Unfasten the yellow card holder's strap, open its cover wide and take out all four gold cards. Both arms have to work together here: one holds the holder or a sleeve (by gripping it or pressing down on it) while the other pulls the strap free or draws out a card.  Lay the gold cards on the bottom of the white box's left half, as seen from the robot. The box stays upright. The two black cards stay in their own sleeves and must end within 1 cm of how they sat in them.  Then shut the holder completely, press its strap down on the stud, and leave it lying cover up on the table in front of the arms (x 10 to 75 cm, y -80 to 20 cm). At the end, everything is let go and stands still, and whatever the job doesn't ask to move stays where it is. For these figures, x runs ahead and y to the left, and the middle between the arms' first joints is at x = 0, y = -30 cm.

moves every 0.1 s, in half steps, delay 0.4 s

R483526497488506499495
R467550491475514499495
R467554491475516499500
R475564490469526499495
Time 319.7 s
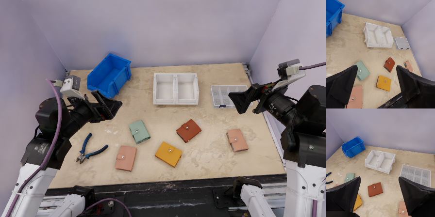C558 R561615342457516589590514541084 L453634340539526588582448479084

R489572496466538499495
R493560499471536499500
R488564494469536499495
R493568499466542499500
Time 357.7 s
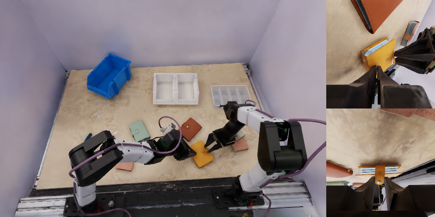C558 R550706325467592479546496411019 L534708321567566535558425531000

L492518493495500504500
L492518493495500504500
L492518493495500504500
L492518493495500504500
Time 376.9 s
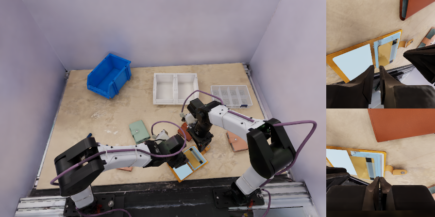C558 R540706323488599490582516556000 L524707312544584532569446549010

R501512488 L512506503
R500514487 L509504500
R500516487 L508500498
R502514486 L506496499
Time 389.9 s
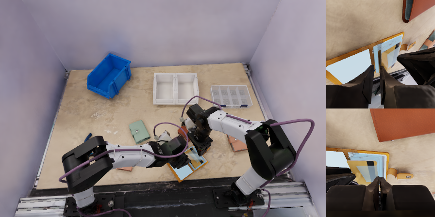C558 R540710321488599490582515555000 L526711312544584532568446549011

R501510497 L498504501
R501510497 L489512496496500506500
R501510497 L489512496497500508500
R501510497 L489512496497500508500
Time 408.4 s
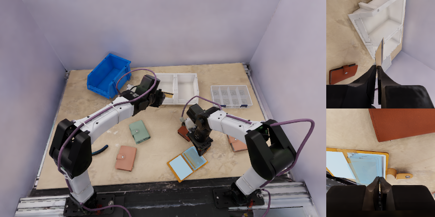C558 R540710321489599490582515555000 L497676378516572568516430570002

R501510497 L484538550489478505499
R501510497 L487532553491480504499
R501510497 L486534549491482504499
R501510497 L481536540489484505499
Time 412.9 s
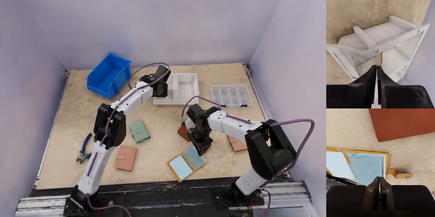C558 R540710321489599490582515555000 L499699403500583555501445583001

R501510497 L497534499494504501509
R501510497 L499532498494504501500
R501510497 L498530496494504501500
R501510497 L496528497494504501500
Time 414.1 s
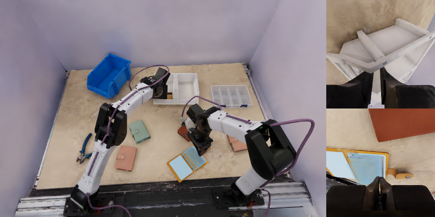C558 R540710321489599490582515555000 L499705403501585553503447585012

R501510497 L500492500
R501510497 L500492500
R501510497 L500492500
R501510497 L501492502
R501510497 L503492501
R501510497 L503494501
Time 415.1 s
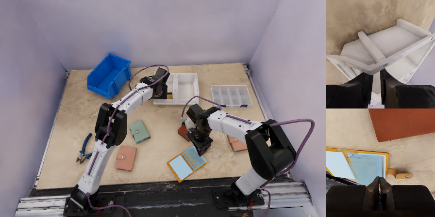C558 R540710321489599490582515555000 L499705403501585552503448585012

R501510497 L501462493503498501500
R501510497 L501418493513496500500
R501510497 L502376495524492500500
R501510497 L497354466532500498500
R501510497 L500342431536510496500
R501510497 L504374438531512494500
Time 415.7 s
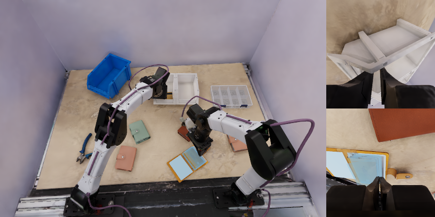C558 R540710321489599490582515555000 L499704402501586551504449586012

R501510497 L513398447530518492500
R501510497 L514434451526520494500
R501510497 L506474424517524499500
R501510497 L509476412514528498500
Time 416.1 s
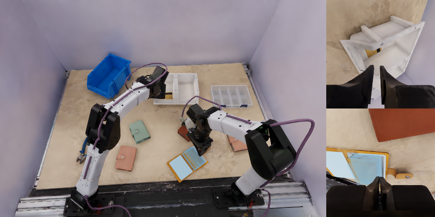C558 R540710321489599490582515555000 L497692395500582557505443582012

R501510497 L518460412518532491500
R501510497 L519454415519532489500
R501510497 L519460414517532490500
R501510497 L518472412515532490500
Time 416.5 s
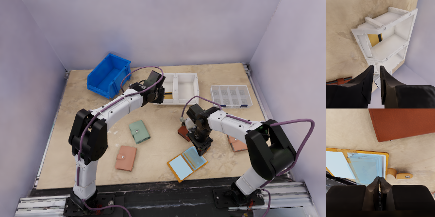C558 R540710321489599490582515555000 L496686385505579561512438578012

R501510497 L517480410512534492500
R501510497 L520486408511534490500
R501510497 L523486409511534490500
R501510497 L526490406513534489500
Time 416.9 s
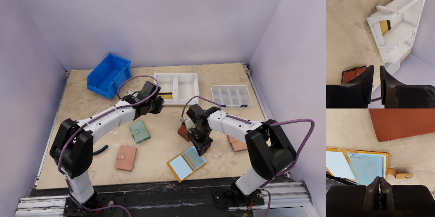C558 R540710321489599490582515555000 L495684371515577563521436574012

R501510497 L533496407513534489500
R501510497 L538500409514534487500
R501510497 L543502413514534487500
R501510497 L549508417515534486500
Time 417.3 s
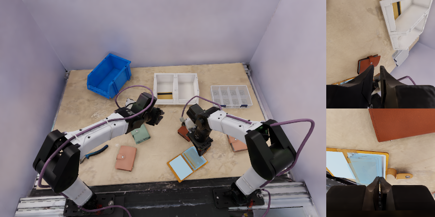C558 R540710321489599490582515555000 L496685356525576561531435569012

R501510497 L552508420516534483500
R501510497 L558508421518532482500
R501510497 L559506423517532481500
R501510497 L562504426519532480500
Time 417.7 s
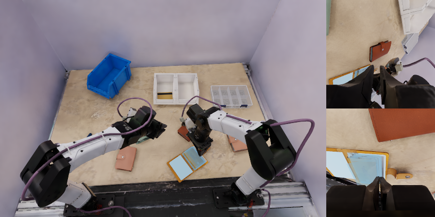C558 R540710321489599490582515555000 L499689342535574557539433563012

R501510497 L560502427519532480500
R501510497 L561506429517530481500
R501510497 L562512430517528481500
R501510497 L561520433516526481500
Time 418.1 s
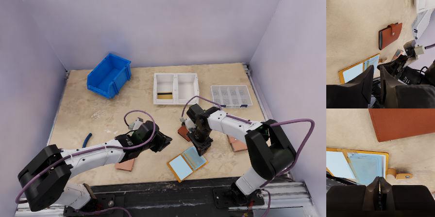C558 R540710321489599490582515555000 L506695329546571553547430554012

R501510497 L542520453511520486500
R501510497 L538524473508512489500
R501510497 L537522489508506489500
R501510497 L540528490506506490500
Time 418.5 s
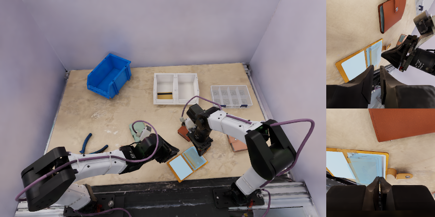C558 R540710321489599490582515555000 L514697318558565550549424542012

R501510497 L537528489506504490500
R501510497 L533514495506502490500
R501510497 L530502499507500488500
R501510497 L527496500507500488500
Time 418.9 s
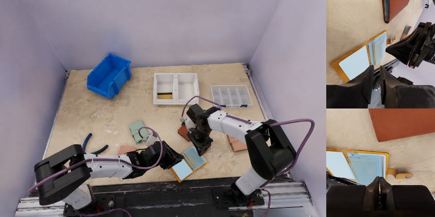C558 R540710321489599490582515555000 L519703313562563547551423538012

R501510497 L525494506506498488500
R501510497 L523494507506498488500
R501510497 L524496508505498491500
R501510497 L527496509504498489500
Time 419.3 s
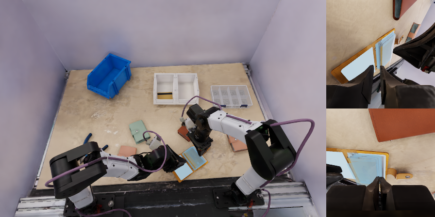C558 R540710321489599490582515555000 L522709311562564545552423537012

R501510497 L524492508504498489500
R501510497 L519488507504498489500
R501510497 L512490503505498491500
R501510497 L512490501503498492500
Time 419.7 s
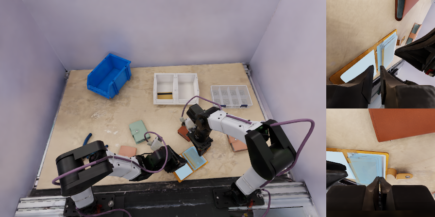C558 R540710321489599490582515555000 L523711312563563546552422536012

R501510497 L512490501503498492500
R501510497 L512488501504500494500
R501510497 L509490500504500494500
R501510497 L506492499
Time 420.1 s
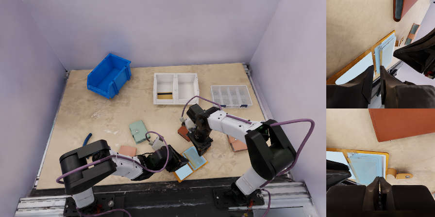C558 R540710321489599490582515555000 L524711313564562546550421536012

R501510497 L504496500
R501510497
R501510497 L497504499
R501510497 L496504500
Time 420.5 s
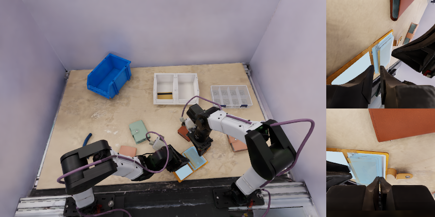C558 R540710321489599490582515555000 L525710313565560547549420535012

R501510497 L496504500
R501510497 L497504499
R501510497 L496504497
R501510497 L497504499
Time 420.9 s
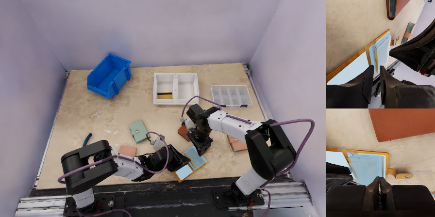C558 R540710321489599490582515555000 L526710313566558548548419534012

R501510497 L497504499
R501510497 L497504499
R501510497 L498506501
R501510497 L500510500
R501510497 L500510500
R501510497 L501506502
R501510497 L504498505
R501510497 L507494505
R501510497 L510494506
R501510497 L511494508
R501510497 L511494508
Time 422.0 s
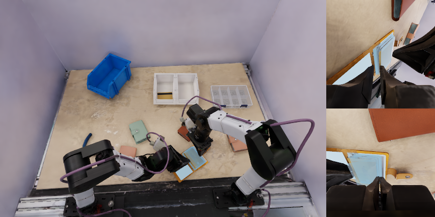C558 R540710321489599490582515555000 L526712313565560547549420535012

R501510497 L511494508
R501510497 L510494506
R501510497 L509494505
R501510497 L507494505
R501510497 L507494505
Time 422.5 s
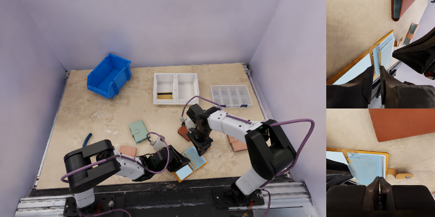C558 R540710321489599490582515555000 L526712313565560547548420535012

R501510497 L507494505
R501510497 L506494504
R501510497 L504494500
R501510497
R501510497
R501510497
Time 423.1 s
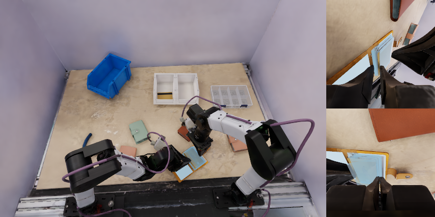C558 R540710321489599490582515555000 L527712313565559547548419535012

R501510497
R501510497
R501510497 L499502498
R501510497 L499502498500500500488
R501510497 L500502500500500500488
R501510497 L498502501500500500494
R501510497
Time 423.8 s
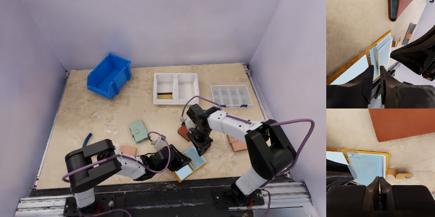C558 R540710321489599490582515555000 L527711313565559548548419535012

R501510497
R501510497
R501510497
R501510497
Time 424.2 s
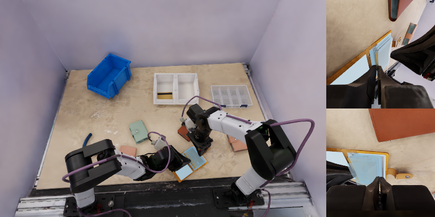C558 R540710321489599490582515555000 L527711313565559548548419535001

R501510497
R501510497
R501510497
R501510497
R501510497
R501510497
R501510497
R501510497
R501510497
R501510497
R501510497
R501510497 L494500496
R501510497 L489500492
R501510497 L489500492
R501510497 L486500489
R501510497 L481500489
R501510497 L478500486
R501510497 L474500483
R501510497 L475500485
R501510497 L481500487
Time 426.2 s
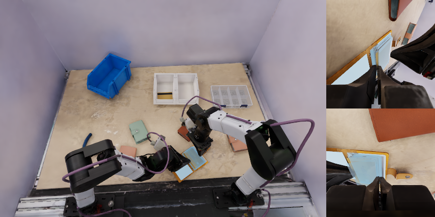C558 R540710321488599490582515555000 L527711313566558548547418534001

R501508497 L484502490496500506499
L489502490
L489502490
L489500490
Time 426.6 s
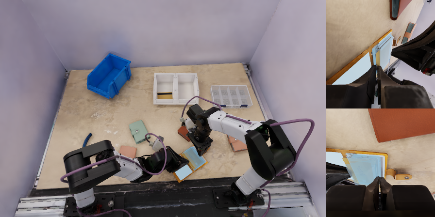C558 R540711321488599491582515555000 L525711312567557548546418534001

L489502492
L493502495
L498502496
hold
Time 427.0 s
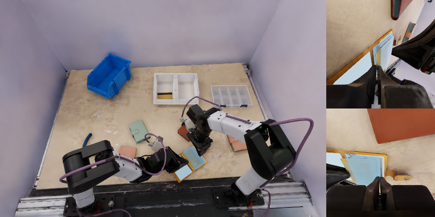C558 R540711321488599491582515555000 L525711312566558548547418534001

hold
hold
hold
hold
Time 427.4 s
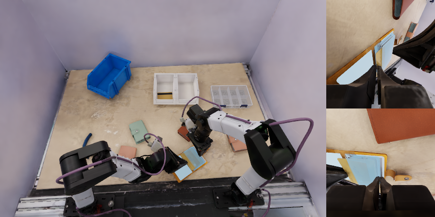C558 R540711321488599491582515555000 L524711311565559548548419534001

hold
R504500503 L500502500500500500514
R510500506 L500500500500500500512
R510500506 L500500500499500498511
R509500505 L501498502
R506506504 L502498504
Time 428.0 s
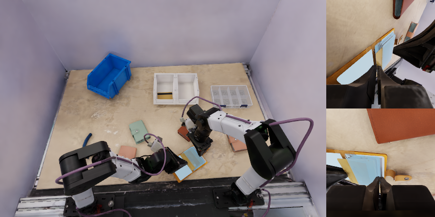C558 R540711321488599491582515555000 L523711311565559547548419535001

R506512504 L501498502
R506514504 L501498502
R508518503 L503498505
R509524500 L505498506
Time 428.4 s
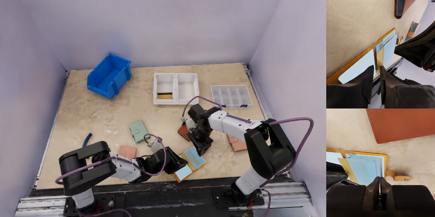C558 R540711321486598489582518554000 L523711311565560547549420535012

R510526502 L505498506
R510526502 L508498507
R510526502499498494500 L511498508
R510526502501498493500 L511498508
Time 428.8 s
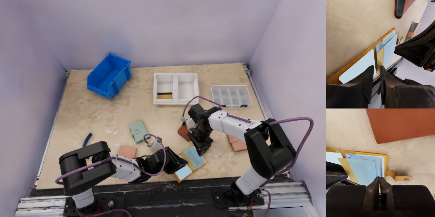C558 R540711321485598489582518554000 L523711311565560547548420535012

R510526502501498493500 L511498508
R510526502501498493500 L511498508
R510526502501498493500 L509498509
R510526502501498493500 L511498508
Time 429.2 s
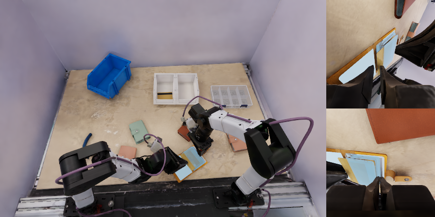C558 R540711321485598489582519554000 L523711311565560547548420535012

R510526502501498493500 L510496506
R510526502501498493500 L506498504
R510526502501498493500
R510526502501498493500
R510526502501498493500
R510526502501498493500
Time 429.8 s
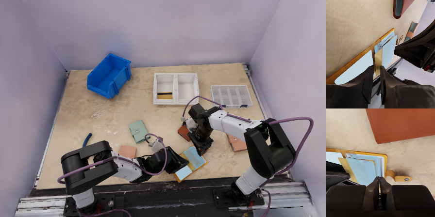C558 R540711321485598488582519554000 L524711311565559547548419535012

R510526502501498493500
R510526502501498493500
R510526502501498493500 L500498500500500500496
R510526502501498493500
R510526502501498493500 L498500501500500500493
R510526502501498493500 L498500501500500500494
R510526502501498493500 L500500500502500499495
R510526502501498493500 L499500498502500499495
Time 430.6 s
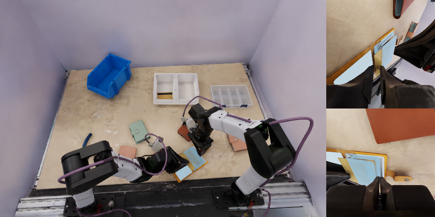C558 R540711321485598488582519554000 L525711311565559547548419535010

R510526502501498493500
R510526502501498493500
R510526502501498493500 L493500495500500500504
R510526502501498493500 L487500491
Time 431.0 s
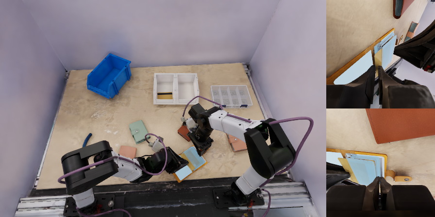C558 R540711321485598488582519554000 L525711311565559547548419535004

R510526502501498493500 L483500488
R510526502501498493500 L479500484
R510526502501498493500 L474500483
R510526502501498493500 L471500481
R510526502501498493500 L474502483
R510526502501498493500 L478502486
R510526502501498493500 L483502488
R510526502501498493500 L484502490
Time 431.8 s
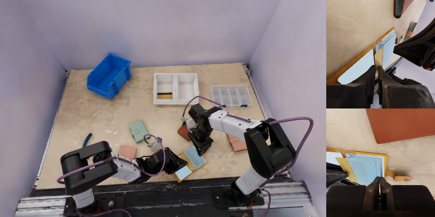C558 R540711321485598488582519554000 L523711311566558547547419534004

R510526502501498493500 L486502489
R510526502501498493500 L487502491
R510526502501498493500 L488502493
R510526502501498493500 L490502494
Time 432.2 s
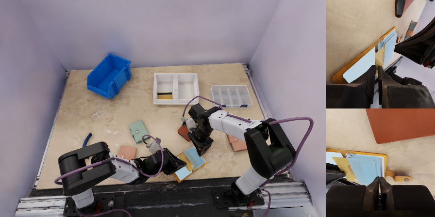C558 R540711321485598488582519554000 L522711310566558547547419534004

R510526502501498493500 L493502495
R510526502501498493500 L496504497
R510526502501498493500 L497504499
R510526502501498493500 L500504500
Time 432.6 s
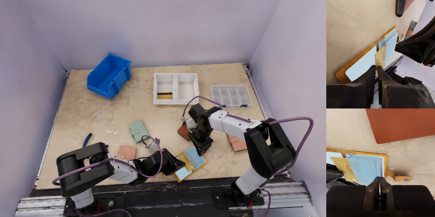C558 R540711321485598488582519554000 L521711309566558547547419534003

R510526502501498493500 L500504500
R510526502501498493500 L500504500
R510526502501498493500
R510526502501498493500
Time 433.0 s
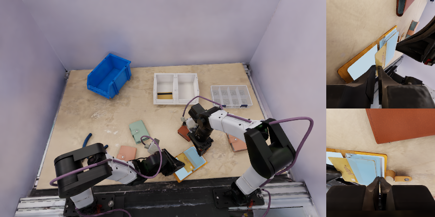C558 R540711321485598488582519554000 L520711309566559547547419535003

R510526502501498493500
R510526502501498493500
R510526502501498493500
R510526502501498493500
R510526502501498493500 L489502492
R510526502501498493500 L480500485
R510526502501498493500 L467498478
R510526502501498493500 L460496472
R510526502501498493500 L456472488498494505500
R510526502501498493500 L453446505496490506500
R510526502501498493500 L461422521497486504500
R510526502501498493500 L462412532497484504500
R510526502501498493500 L458422538494480510500
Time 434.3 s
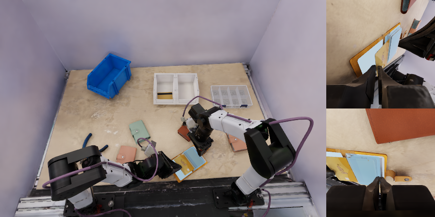C558 R540711321485598488582519554000 L516711305565561546549421536003

R510526502501498493500 L455424544491478513504
R508518503501498493500 L451422550491476513500
R507508501501498493500 L450426557492476511500
R507500501501498493500 L447434561492474511500
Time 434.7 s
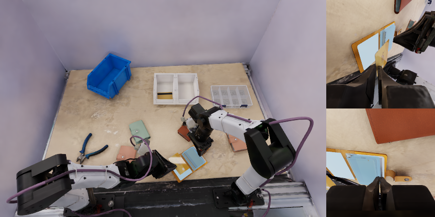C558 R540711321485598488582519554000 L510701305562563547549422539003

R504492500500498496514 L449448569492474511500
R504484500500498496506 L453454578495472507500
R500478504499498498500 L459456586497472504500
R496474502495498507500 L466462592498472501500
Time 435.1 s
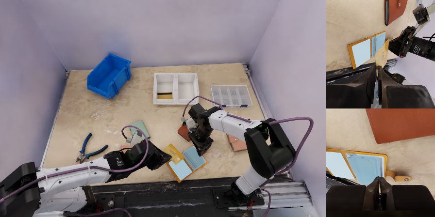C558 R540711321485598488582519554000 L503689312553568551549427548003

R495474503491498513506 L471466596499472498500
R491472504486498522507 L475468601499472498500
R487472506484498527511 L481468604501474497500
R485470505485496529507 L489466607503474496500
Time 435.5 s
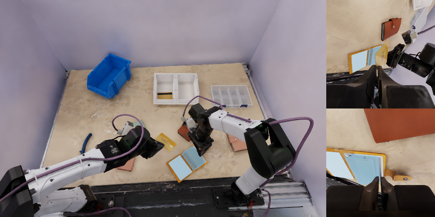C558 R540711321486598488582518554003 L496684322541573555545431557003

R483470501485494529505 L493468610505476496500
R480468501484494532508 L497472610506476495500
R479470501482496533508 L502474615506476495500
R479470501482496533506 L504474615509476496500
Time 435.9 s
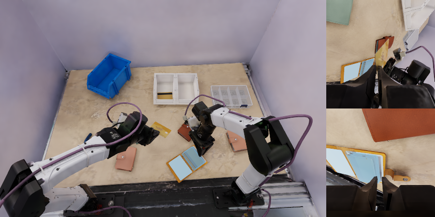C558 R541711321479596482581528551011 L491681336532575558538434565003

R480470501489496528500 L508474618509476496500
R482470500494496520500 L508474618509474496500
R485470501498496514500 L509476620509474496500
R487472502499498512500 L506480619510474497500
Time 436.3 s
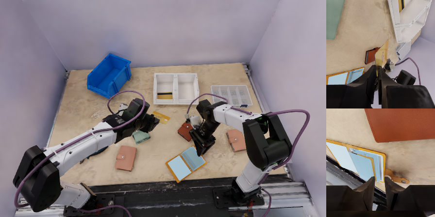C558 R540710321468591474577541548021 L491680349526576560531435569003

R488472503500498509500 L503484618508474498500
R488474503499498507500 L501486617508474498500
R490478503501498506500 L502494616504474498500
R495484503 L502502615502474499500
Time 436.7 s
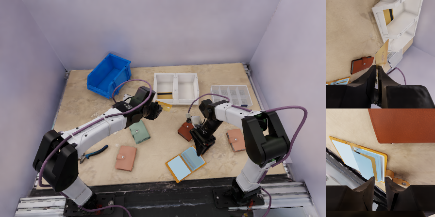C558 R539709321463588470574548547021 L494679364520575563523434571003

R499492498 L500510606500474500500
R500494500 L494510580500478500500
R502496504 L490510567498480501500
R500496504 L488506559498482501500
